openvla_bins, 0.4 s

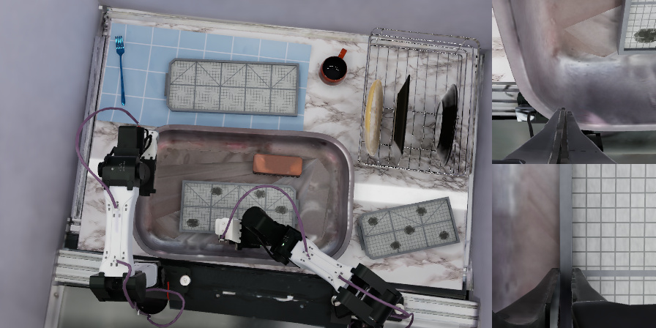R -26 196 1457, -72 6 69, 5 -99 14, 7. L -255 63 1305, 1 7 100, 100 7 -2, 0. Camera 1505, 0 -14 -99

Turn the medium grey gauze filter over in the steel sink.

127 126 127 129 128 127 0 130 128 129 128 128 127 0
